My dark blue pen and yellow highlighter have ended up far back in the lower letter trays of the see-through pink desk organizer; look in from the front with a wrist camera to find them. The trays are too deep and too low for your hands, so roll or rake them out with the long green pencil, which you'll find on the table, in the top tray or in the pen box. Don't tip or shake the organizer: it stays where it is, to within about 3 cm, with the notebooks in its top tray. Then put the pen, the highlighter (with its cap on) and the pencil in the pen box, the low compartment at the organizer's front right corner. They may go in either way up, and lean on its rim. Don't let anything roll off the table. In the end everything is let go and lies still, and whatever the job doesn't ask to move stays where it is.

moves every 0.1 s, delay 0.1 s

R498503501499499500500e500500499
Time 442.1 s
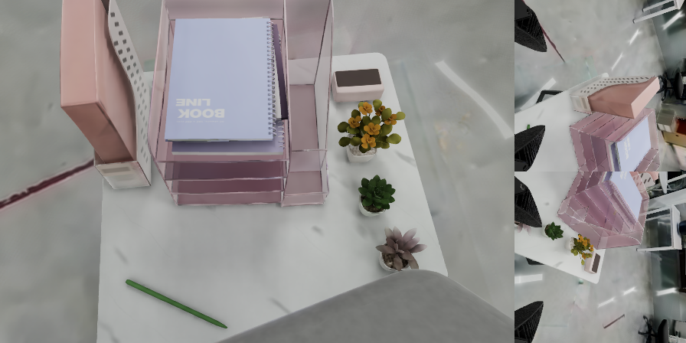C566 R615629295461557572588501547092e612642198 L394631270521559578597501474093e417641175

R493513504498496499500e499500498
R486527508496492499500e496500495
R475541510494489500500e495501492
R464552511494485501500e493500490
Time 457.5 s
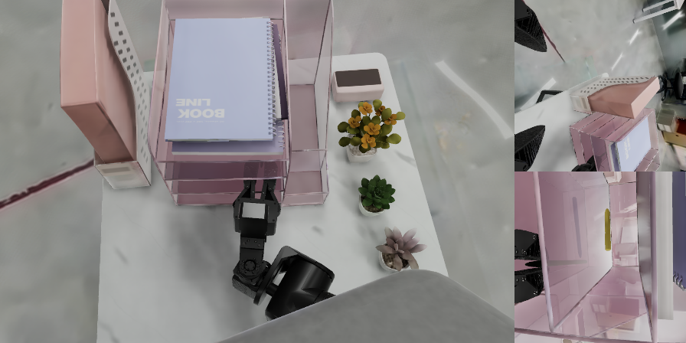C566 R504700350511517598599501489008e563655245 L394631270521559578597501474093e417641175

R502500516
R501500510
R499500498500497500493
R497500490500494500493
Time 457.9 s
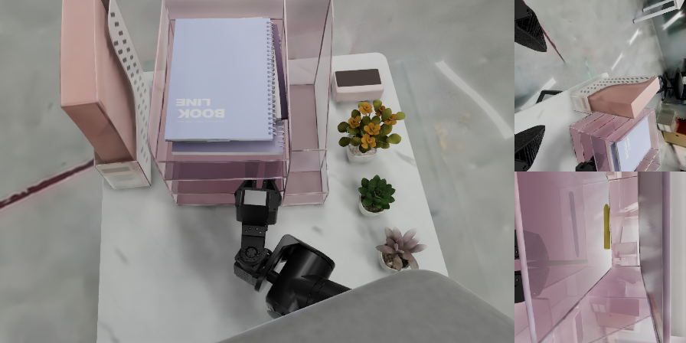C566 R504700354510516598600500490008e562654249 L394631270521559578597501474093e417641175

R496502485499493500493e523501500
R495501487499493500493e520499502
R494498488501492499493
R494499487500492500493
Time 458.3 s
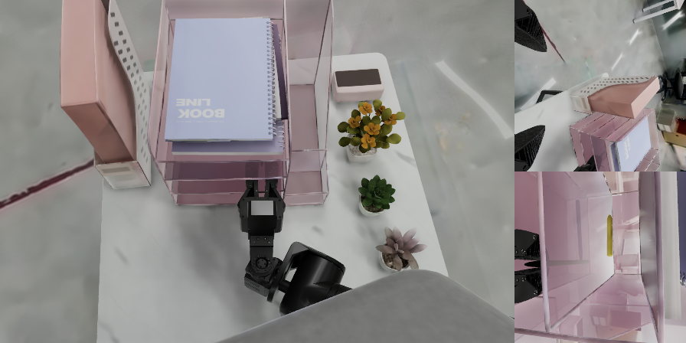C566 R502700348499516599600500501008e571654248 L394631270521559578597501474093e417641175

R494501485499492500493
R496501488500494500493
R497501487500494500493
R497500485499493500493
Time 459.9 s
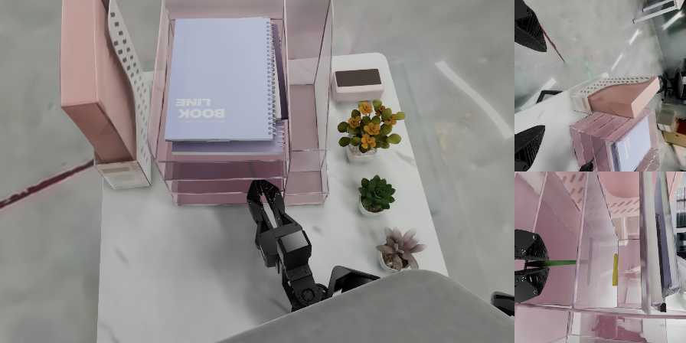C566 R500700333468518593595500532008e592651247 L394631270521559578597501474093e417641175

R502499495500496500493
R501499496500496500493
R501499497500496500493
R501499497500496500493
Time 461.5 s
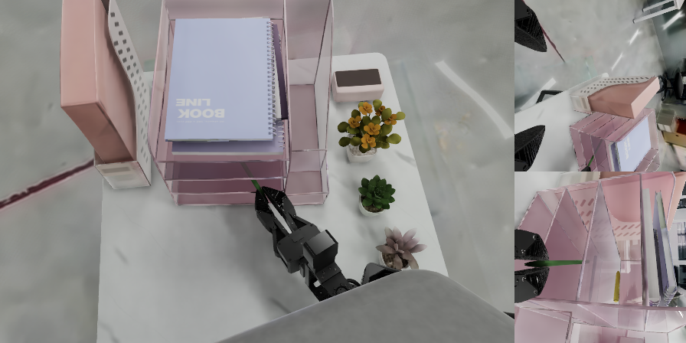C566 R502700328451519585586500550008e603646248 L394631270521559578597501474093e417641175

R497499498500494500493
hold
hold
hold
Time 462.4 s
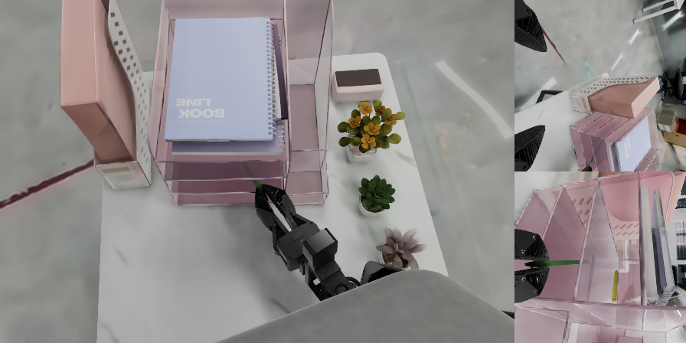C566 R501699329454518587588500547008e600647247 L394631270521559578597501474093e417641175

R496496505501525501493e457522484
R501496500499526501493e455520482
R506498495498525501493e459515481
R507499493498521500493e466511484
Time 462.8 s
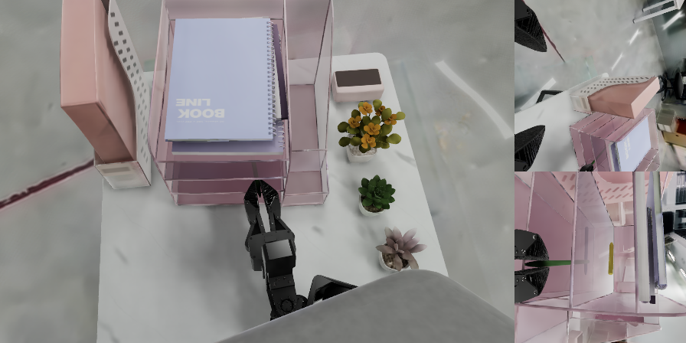C566 R501697331487517598599500513008e585655241 L394631270521559578597501474093e417641175

R505501493498513500493e478506489
R503501497499505500493e492502495
R502502500
hold
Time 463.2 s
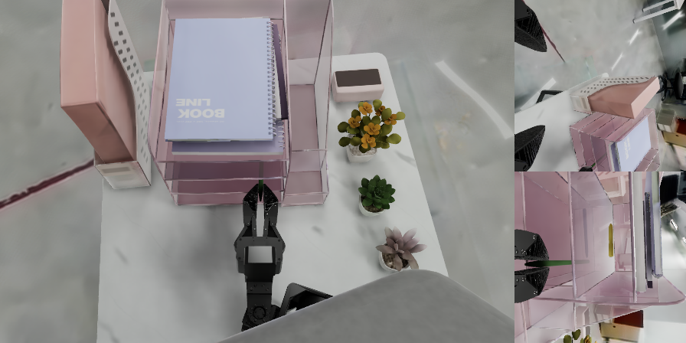C566 R502697329503519598600501497008e576657237 L394631270521559578597501474093e417641175

hold
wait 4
R501502505
R501503511
R501503515
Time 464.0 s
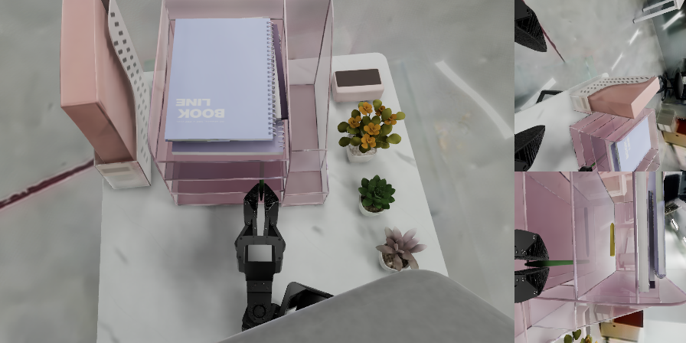C566 R502698330503519598600500497008e576657237 L394631270521559578597501474093e417641175

R501502516
R501502515499500500493
R501502514
R500501513
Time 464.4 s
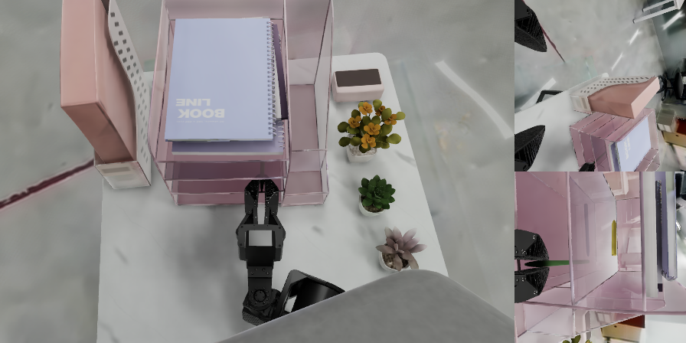C566 R503699336503520598600500497008e574657240 L394631270521559578597501474093e417641175

R500502511
R500501510e500496512
R501501509499500501493e501496513
R500500509
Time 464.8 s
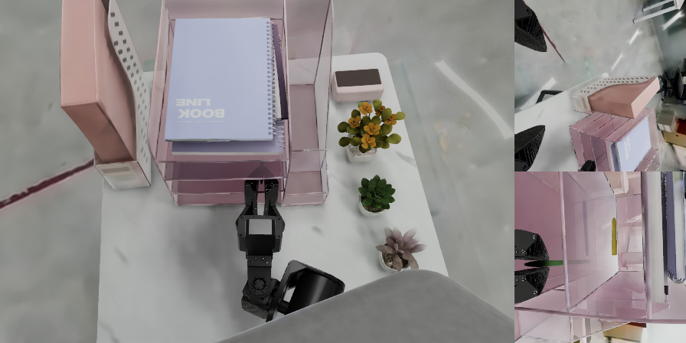C566 R503700340503521598600500497008e573656243 L394631270521559578597501474093e417641175

R500500508
R500500507
R500500507
R501500506
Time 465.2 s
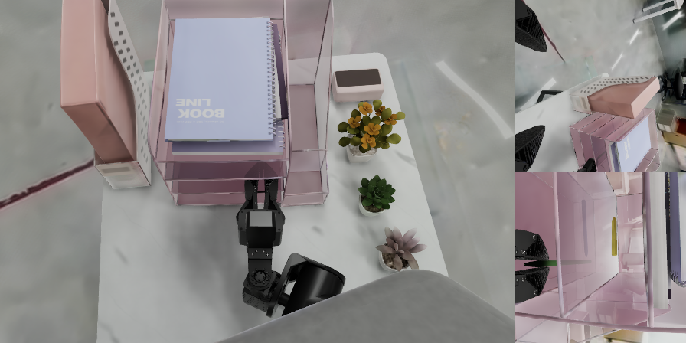C566 R503701343503521598600500497008e572655245 L394631270521559578597501474093e417641175

R501500505499500500493
R500500505e502497509
R500500505e502496509
R500500504
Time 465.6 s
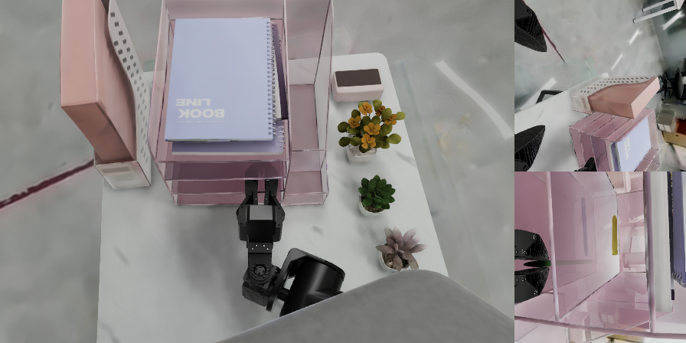C566 R503701344503522597600501497008e572655247 L394631270521559578597501474093e417641175

R501500504
R500500503
R500500503
R500500503
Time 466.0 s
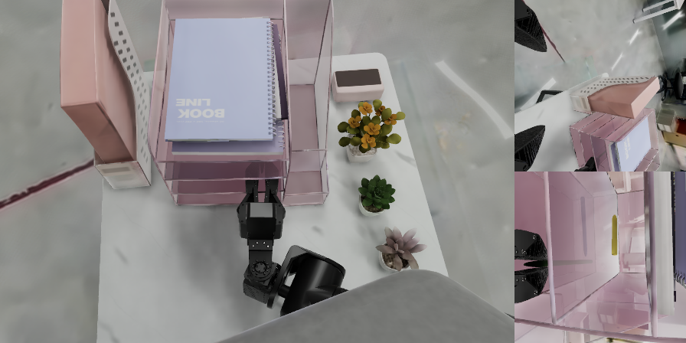C566 R503701346503522598600500497008e572654248 L394631270521559578597501474093e417641175

R500500504
R500500504e502497507
R500499503e502497508
R499499503
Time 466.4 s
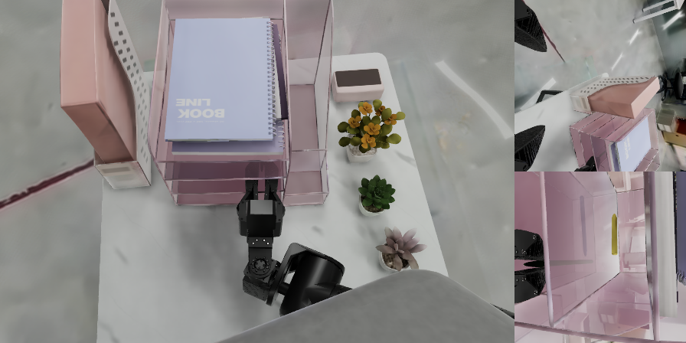C566 R503701347503522597600500497008e571654249 L394631270521559578597501474093e417641175

R500500503499499500493
R500500503
R500500503
R500500502
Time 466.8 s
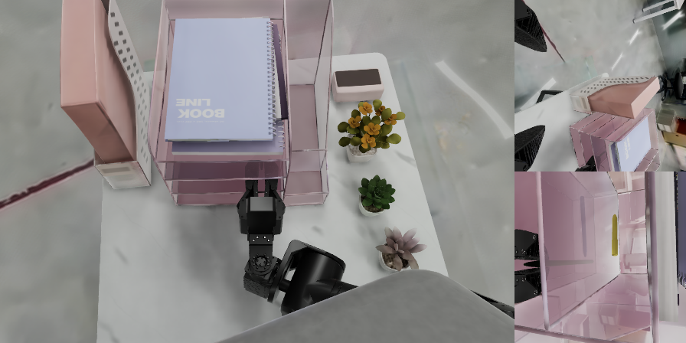C566 R503701348502523597600500498008e572653251 L394631270521559578597501474093e417641175

hold
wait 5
R498500495500497500493
R496499489499494500493
R495501485499493500493
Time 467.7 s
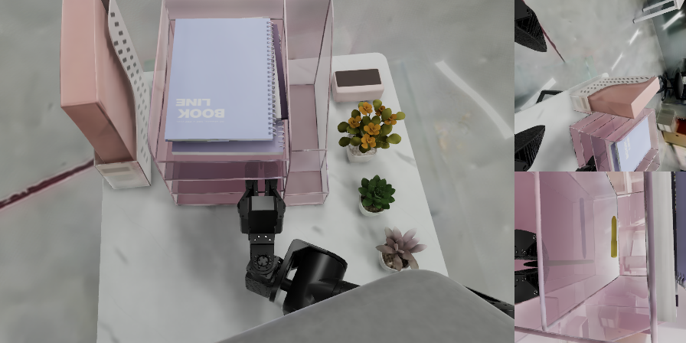C566 R502701347500523597600500500008e574653251 L394631270521559578597501474093e417641175

R495501487499494500493
R496501486499493500493
R495500485499491500493
R496502484498491499493
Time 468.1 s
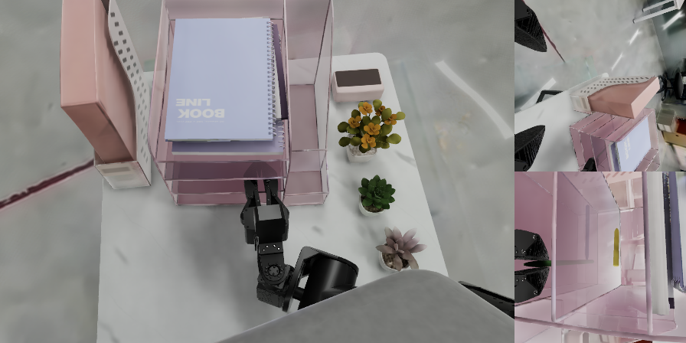C566 R501701342490524597599500510008e580653250 L394631270521559578597501474093e417641175

R497501484498492500493
R498500485498492500493
R498501484499493500493
R497500485499493500493
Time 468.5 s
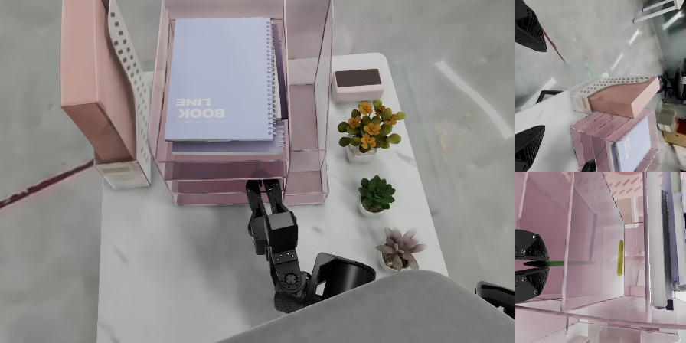C566 R501701337480526594598500521008e589651250 L394631270521559578597501474093e417641175

R498501486499492500493
R502500490499493499493
R503500491499493499493
R501499491499493500493
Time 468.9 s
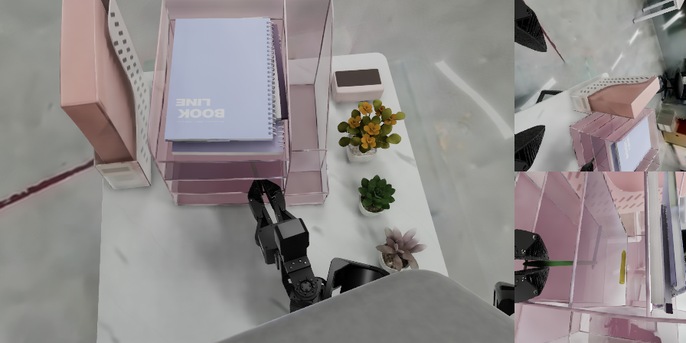C566 R501701333470527591595500531008e595649249 L394631270521559578597501474093e417641175

R503500492499495500493
R501499493499495500493
R501499494499494500493
R502499495500494500493
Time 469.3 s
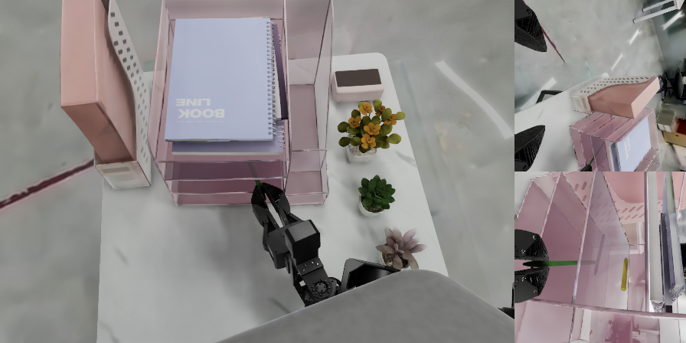C566 R501701330463529588592500539008e600646249 L394631270521559578597501474093e417641175

R502500495500495499493
R501500495500495499493
R501499495500496500493
R502499496499497500493
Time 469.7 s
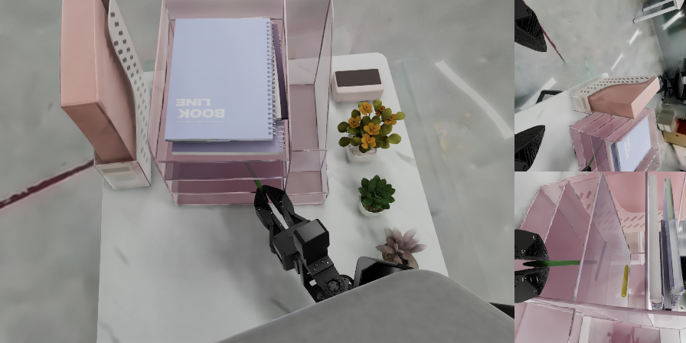C566 R502701329457529585589500545008e604644250 L394631270521559578597501474093e417641175

R500500496
R500499497500497500493
R500500496500496500493
R502500497500496500493
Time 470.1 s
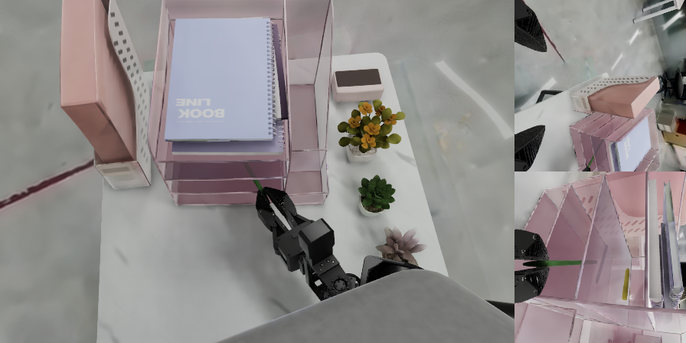C566 R503701328453530583587500549008e606643250 L394631270521559578597501474093e417641175

R501499497500496500493
R501499497500496500493
R500499496500496500493
R501500496500497500493
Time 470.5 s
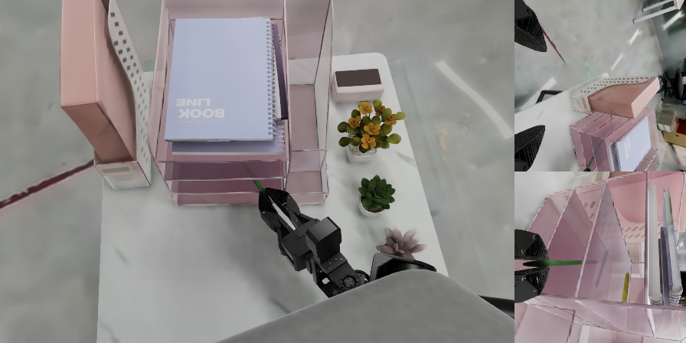C566 R503700327449530580584500554008e608641250 L394631270521559578597501474093e417641175

R501500496500497500493
R501500497500496500493
R501499497500496500493
R501499497499496500493
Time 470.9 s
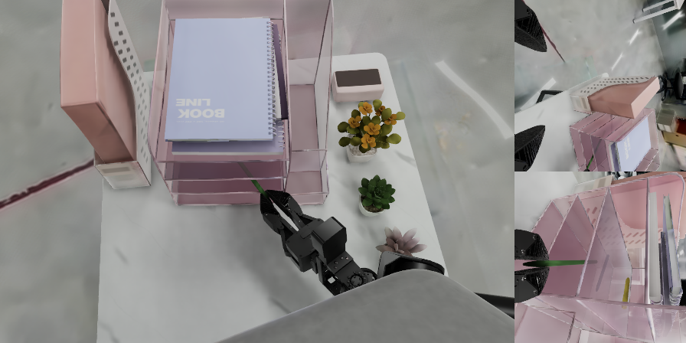C566 R504700326444530578581500558008e610639250 L394631270521559578597501474093e417641175

R500500497
hold
hold
hold
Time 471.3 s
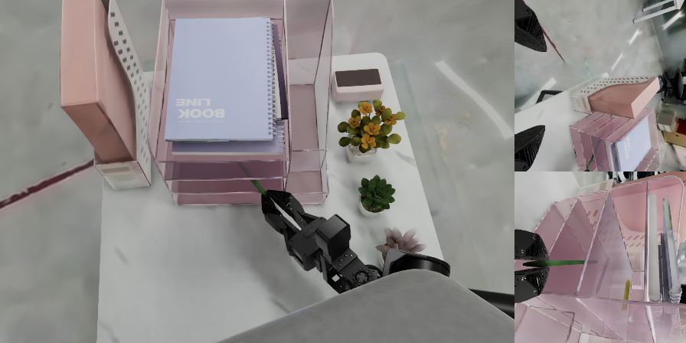C566 R504700326442530576580500560008e610639250 L394631270521559578597501474093e417641175

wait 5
R497497504503503500493e494506499
R492490513509510502493e478519494
R488483518515519505493e459533486
R491482514516525507493e445539477
R497486502513528508493e441535470
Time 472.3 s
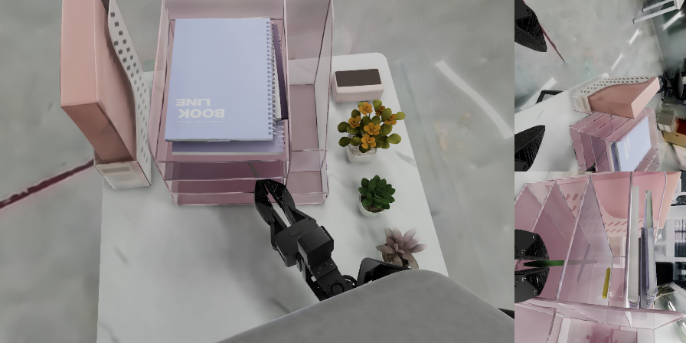C566 R500693331462510592592496539008e598648245 L394631270521559578597501474093e417641175

R505491494509526507493e448526470
R505497492505517504493e466514479
R505502496501507501493e487505491
R503502500
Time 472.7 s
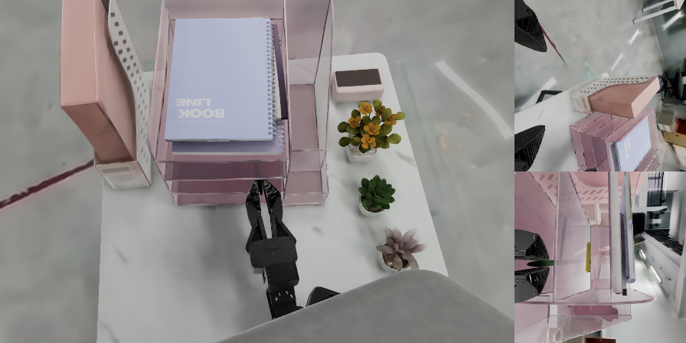C566 R501690329485500599599500515007e583656237 L394631270521559578597501474093e417641175

R502501501
hold
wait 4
R499504504498500500493
R499508508497500500493
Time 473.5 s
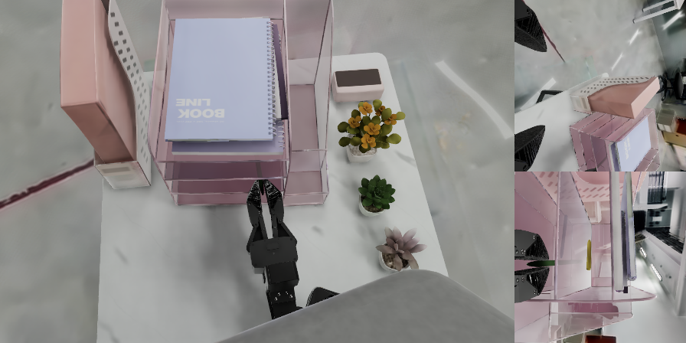C566 R502691329486501599599500514007e582657237 L394631270521559578597501474093e417641175

R499509511497500500493
R499509512496500499493
R499509512496500499493
R499507512497500500493
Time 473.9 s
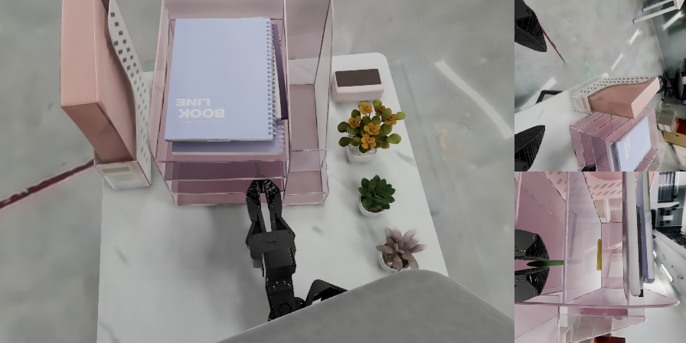C566 R501695333486507599599500514007e581657238 L394631270521559578597501474093e417641175

R499508512496500500493
R499505508
R499502508
R498505511499500500493
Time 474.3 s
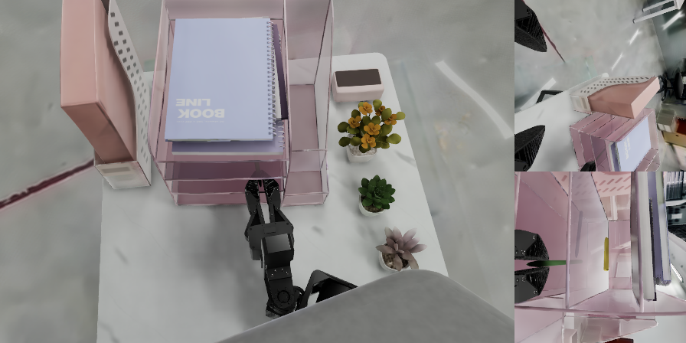C566 R501698337486511598599500514007e580656240 L394631270521559578597501474093e417641175

R499506514498500499493e495497513
R500505512e497497513
R500502500499498499493
R500501489499497500493
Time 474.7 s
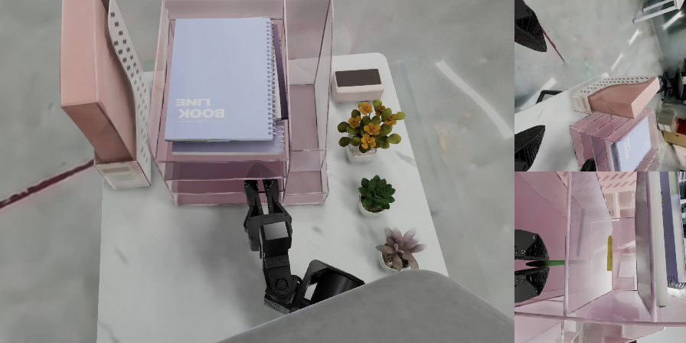C566 R500700341486514598599500515007e579656243 L394631270521559578597501474093e417641175

R500500484499496500493
R500501484499496500493
R500501488500497500493
R501500489500495500493
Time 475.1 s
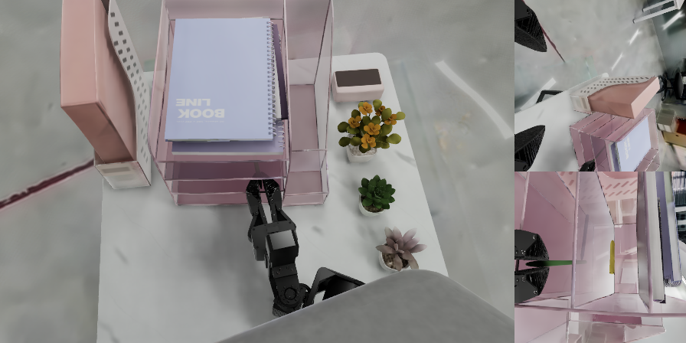C566 R501700336481515597598500519007e585655241 L394631270521559578597501474093e417641175

R502500489499494500493
R504500489499494500493
R502500490499494500493
R503500491499495500493
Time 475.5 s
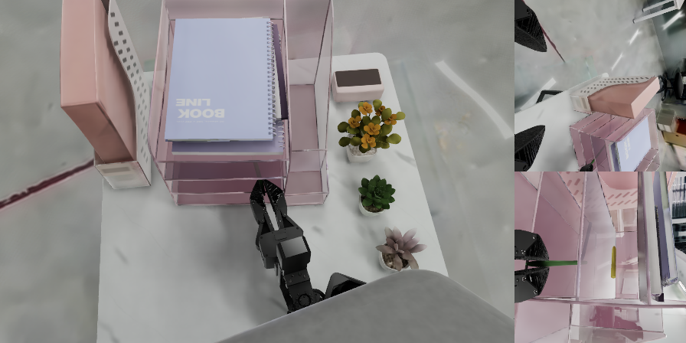C566 R502700332474516595596500527007e590654241 L394631270521559578597501474093e417641175

R503500492500496500493
R502500493500497499493
R501500494500496499493
R501499494500495500493
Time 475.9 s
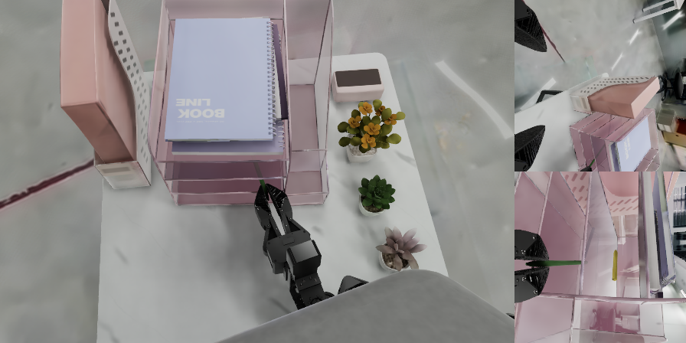C566 R503700330469516594595500532007e594652240 L394631270521559578597501474093e417641175

R503500495499496500493
R502499495499496500493
R502499496500496500493
R502500497500496500493
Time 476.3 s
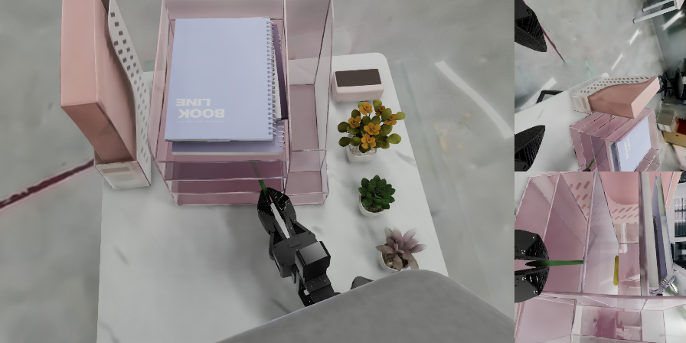C566 R505700328462517591592500538007e599651240 L394631270521559578597501474093e417641175

R502499497500497500493
R501499497500497500493
R500499497
R501499498500497500493
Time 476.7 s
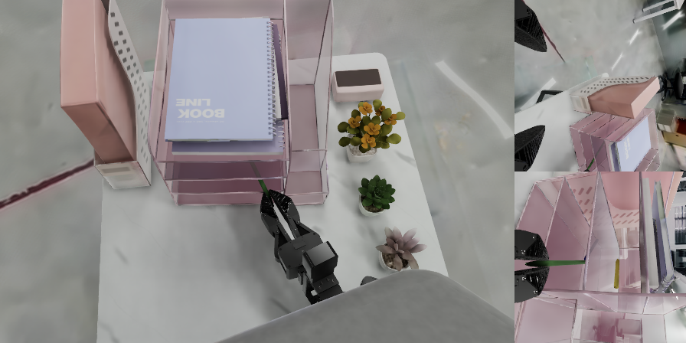C566 R505700327459517590591500541007e601649240 L394631270521559578597501474093e417641175

R501499498500496500493
R502499499500496500493
R501499498500496500493
R501499497500496500493
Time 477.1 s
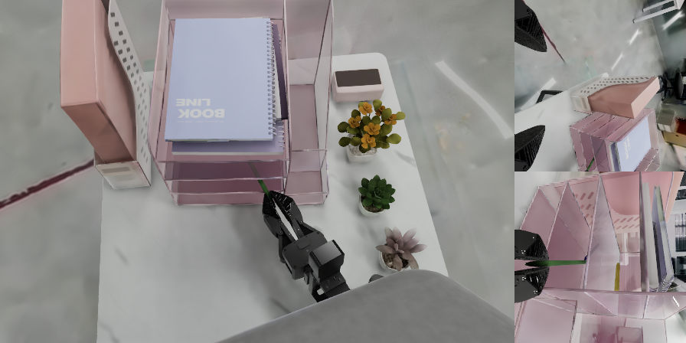C566 R506700326455518587589500546007e603648241 L394631270521559578597501474093e417641175

R501499498500496500493
R501499498500496500493
R501498498500495500493
R501499498500497500493
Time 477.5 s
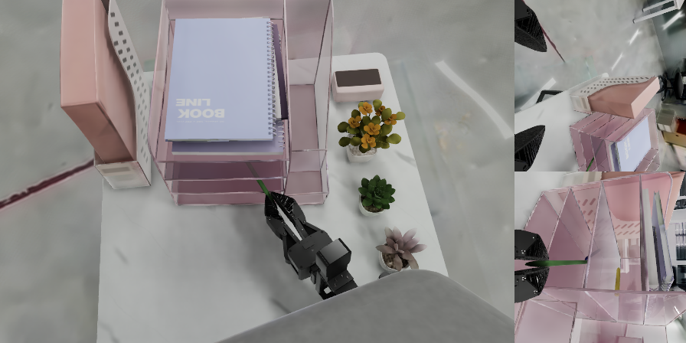C566 R506700325449518584586500551007e606646241 L394631270521559578597501474093e417641175

R500499499500493500493
R498499497500486500493
R503499501500491499493
R504500503500497499493
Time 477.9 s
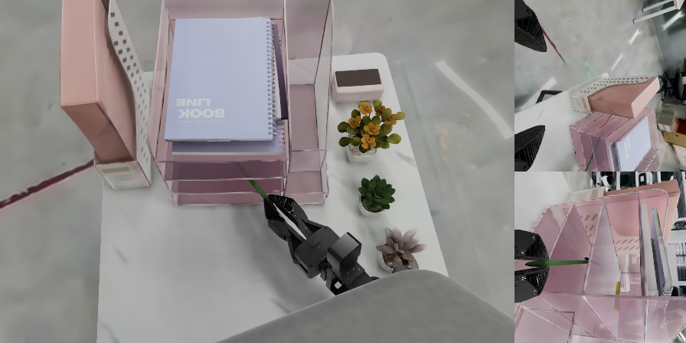C566 R506700324439518577578501562007e609644243 L394631270521559578597501474093e417641175

R498499499
hold
hold
hold
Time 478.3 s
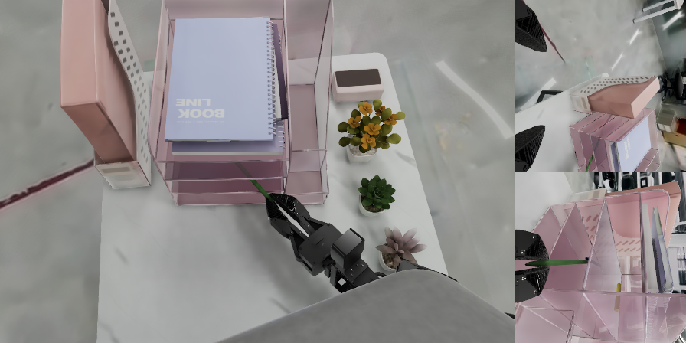C566 R506700324437519576577501564007e610643244 L394631270521559578597501474093e417641175

R496500504501502500493
R491500507501504500493
R486500508500504500493
R488500510500504500493
R489500511500504500493
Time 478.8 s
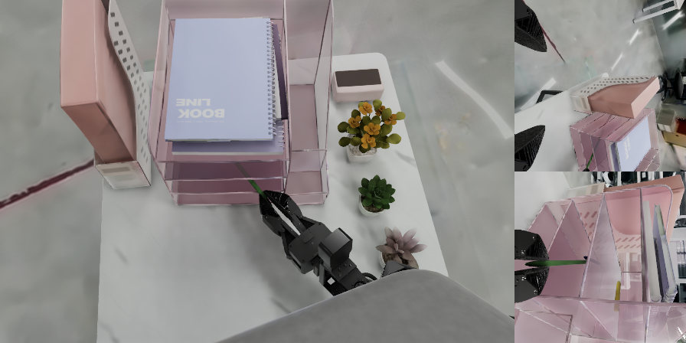C566 R502700326441519579580500560007e606645244 L394631270521559578597501474093e417641175

R488500510500505500493
R491500508500504500493
R492500509
R495500513
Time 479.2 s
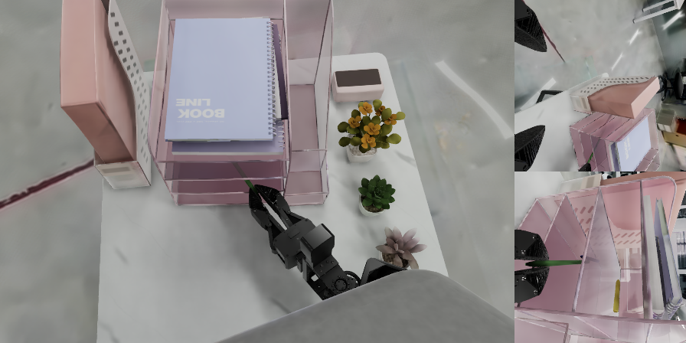C566 R498701330446519582583501555007e601648245 L394631270521559578597501474093e417641175

R493499514501501500493
R493500514501502500493
R492500514
R494500514
